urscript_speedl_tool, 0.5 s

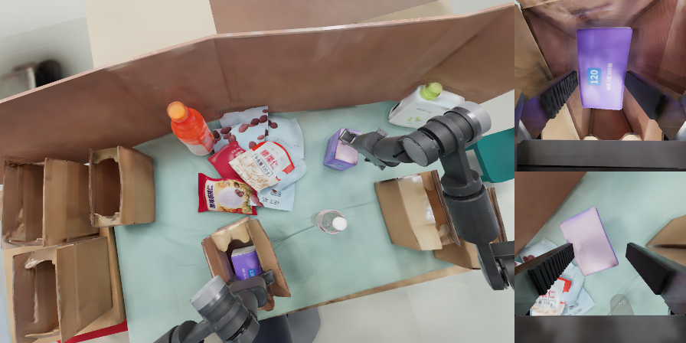R 282 721 148, 8 98 20, 81 5 -59, 73. L -22 758 -202, 0 100 0, -97 0 -24, 68. Camera 868, 0 99 12, 100 0 0

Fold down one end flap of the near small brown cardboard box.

speedl(in_tool([-0.006, -0.007, 0.001, 0.01, 0.02, -0.18]), a=5) # right
rq_move(1) # right
speedl(in_tool([-0.003, 0.004, -0.057, 0.00, 0.00, 0.00]), a=5) # left
rq_move(25) # left
